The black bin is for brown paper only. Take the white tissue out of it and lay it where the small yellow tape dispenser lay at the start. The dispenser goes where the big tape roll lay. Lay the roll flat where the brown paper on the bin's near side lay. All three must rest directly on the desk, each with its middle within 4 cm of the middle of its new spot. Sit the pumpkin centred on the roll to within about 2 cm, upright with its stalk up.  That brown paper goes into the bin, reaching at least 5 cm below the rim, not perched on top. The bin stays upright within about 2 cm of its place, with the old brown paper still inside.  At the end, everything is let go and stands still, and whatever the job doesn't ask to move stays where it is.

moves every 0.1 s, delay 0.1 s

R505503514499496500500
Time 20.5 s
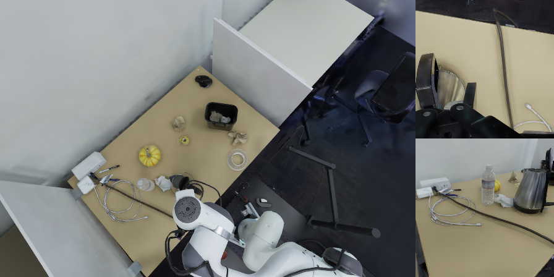C572 R482731234494598484446483417088e593679192

R509506528499491500500
R510506530499490500500
R512508538498488500500
R513508541498487500500
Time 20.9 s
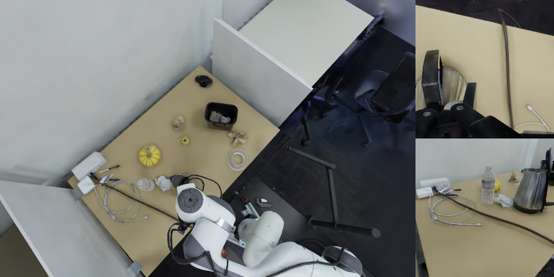C572 R484733239494598482451481415088e592679194

R514509546499485500500
R511506539499487500500
R510505540499486500495
R510504543500485499495
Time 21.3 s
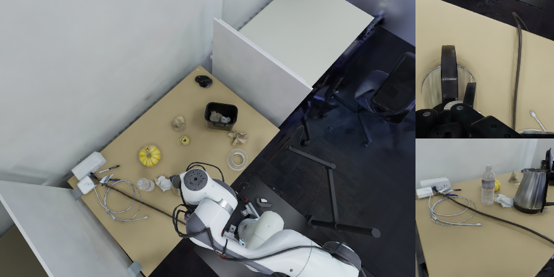C572 R488736250496598479461479410088e590677198

R512504548500484499495
R509502540499487499500
R510502541499487499500
R511502543499486498500
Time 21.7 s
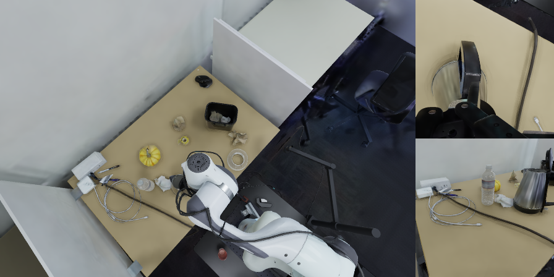C572 R491738261497597478472478407082e587675202

R513503547499484498500
R511502539498486498500
R512502540498486498500
R513502542498485497500
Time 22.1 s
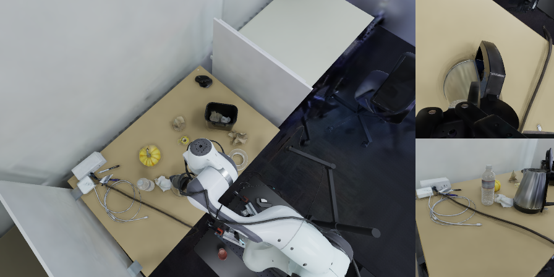C572 R495741273500597476485476404082e582673207

R514502547498484497500
R512501540498486497500
R512501541498486497494
R512502543498485497494
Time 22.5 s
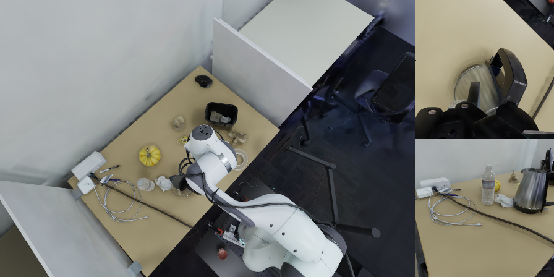C572 R499744285503597475497475403082e576671213

R514502547498484497495
R512501540498487497500
R512501542498486497500
R513501544498485497500
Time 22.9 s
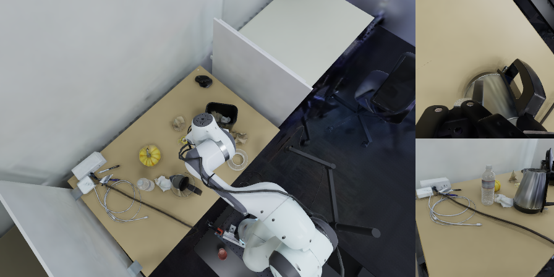C572 R502746296507596474508473404076e569670219

R515502548498484496500
R513501541498487496500
R513501542498486496500
R514502545498485496500
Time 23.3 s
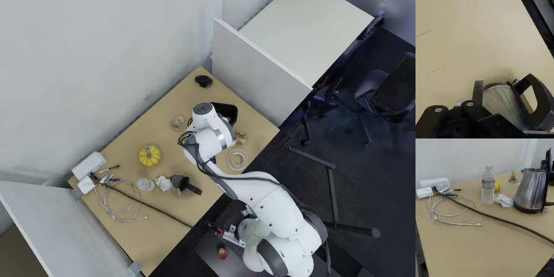C572 R505748307511596474520472406076e561671225

R516502549498484496500
R514501542498487497500
R515501544498487496495
R515501545498486496495
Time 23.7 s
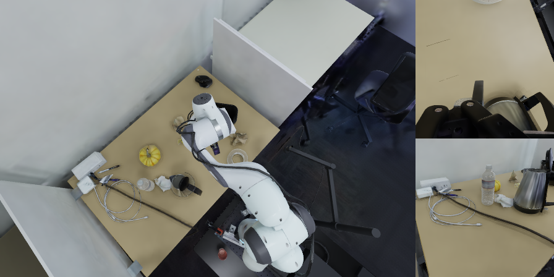C572 R509751319516595474531470410076e553672231

R516502549498484496500
R514501542498487497500
R514502543498487496500
R515502545497486496500
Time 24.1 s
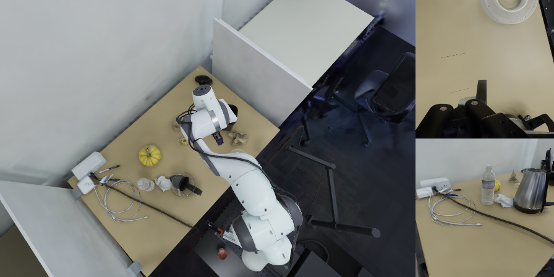C572 R513753330521595476542469415071e545675238

R516502549497485496500
R513500542498487497500
R513501543498487497500
R513501545498486497500
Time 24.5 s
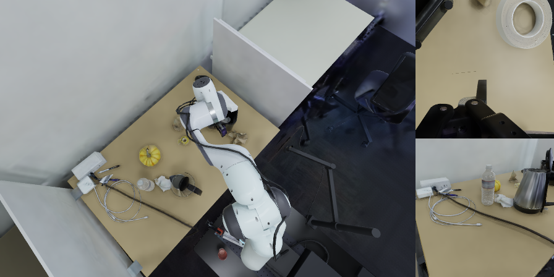C572 R516755341525594477551467420071e539679244

R514502549497485497500
R512501541497488497500
R512502542497487497494
R511503544498486497494
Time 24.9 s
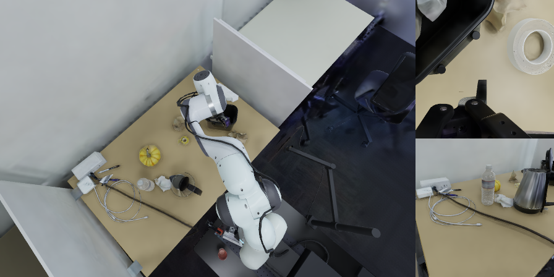C572 R521757353531593480560465428071e534685253

R511503547498485498495
R510502541498487498500
R510501538498489498500
R508500533498490498500
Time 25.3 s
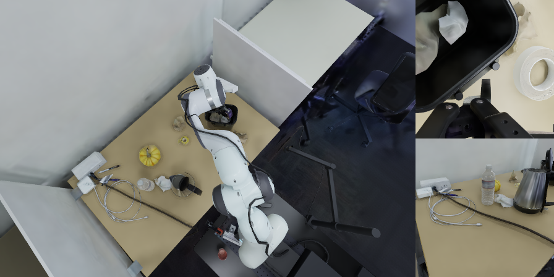C572 R524760365534592483568463436065e531692261

R506499530498491498500
R505498526498492498500
R504498522498493499500
R504497518499494499500
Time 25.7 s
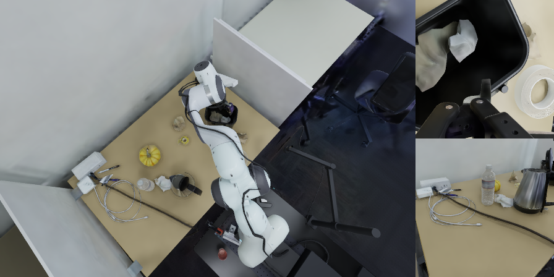C572 R526761372537592485572462442065e530698267

R503497516499494499500
R503496514499495499500
R503496513499495499500
R504496512499495499500
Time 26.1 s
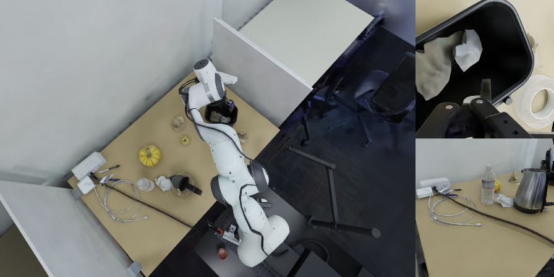C572 R527762376538591487574461445065e530701270

R504496510499496499500
R503496507499497500500
R502495505
R501495503
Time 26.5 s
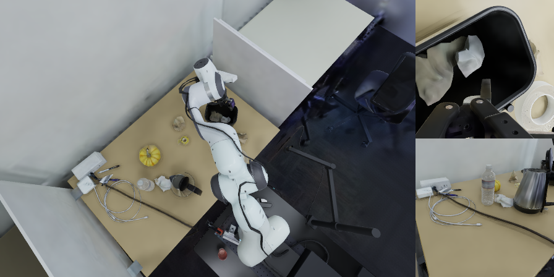C572 R528762378539591488575461447065e530703272

R501495503
R501495502
R501496502
R502497502
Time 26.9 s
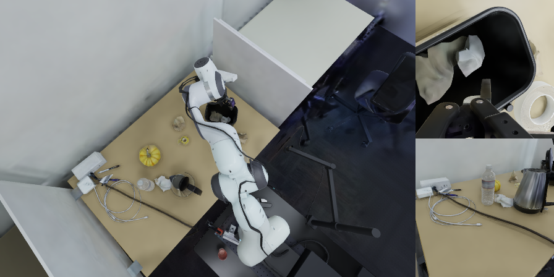C572 R528762379539591488576461448065e530703272

R501499501
hold
hold
hold
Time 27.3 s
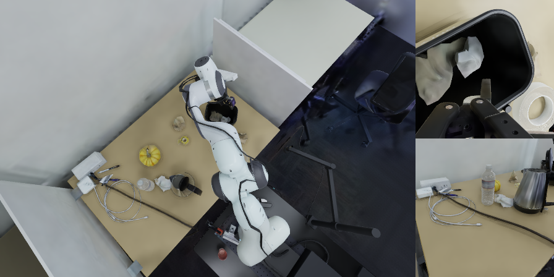C572 R528761379539591488576461448065e531704273

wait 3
R499514498501498500500
R499529497502497501500
R498543496502495502500
R498551492502494503500
R498547489502494503500
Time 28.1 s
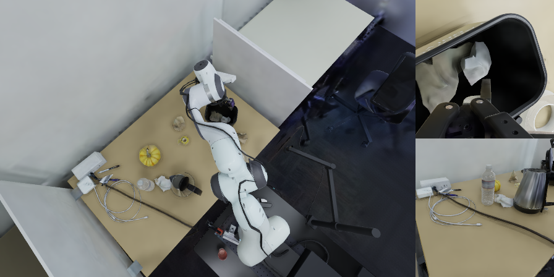C572 R528769381540591490577461450065e530704272

R498543486502495503500
R499540485502496503500
R500539486502498503500
R501539487502499503500
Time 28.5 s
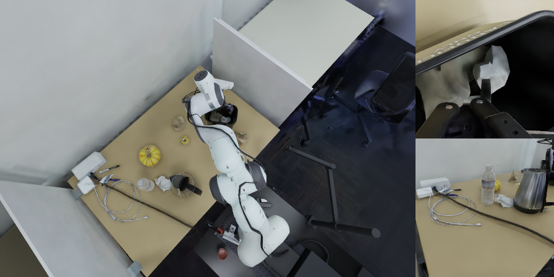C572 R527783381540592493580462454065e529703271

R502539488502500503500
R502539489502501502500
R501528490502501502500
R501526492502502502500
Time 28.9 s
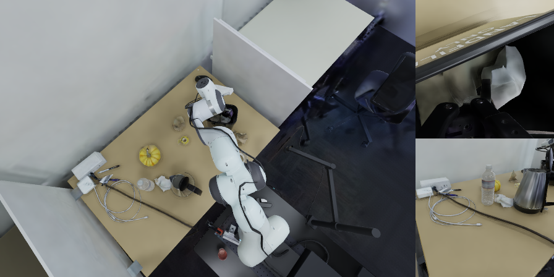C572 R528794380539592494582463456065e528703270

R501525495502503501500
R501521496502503501500
R501521497503503501500
R501520498503503501500
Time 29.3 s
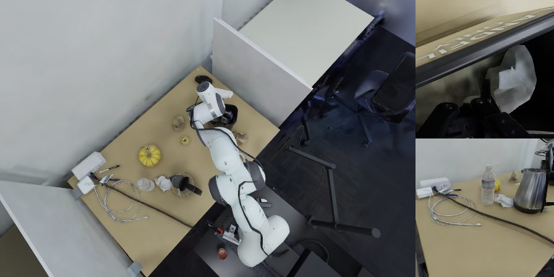C572 R528801378539592493582462457065e528703271

R501519498503503502500
R501515497502503502500
R501514497502504502500
R501514497502504502500
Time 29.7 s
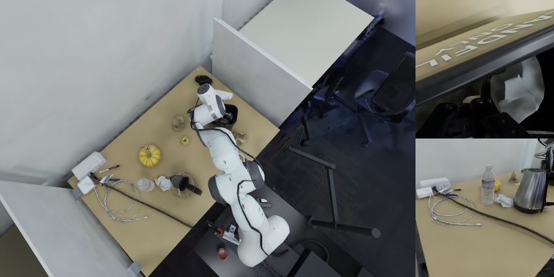C572 R529805378539592494582462457065e527704272

R500515497503503502500
R500515497503503502500
R499514497503504501500
R499510497502504501500
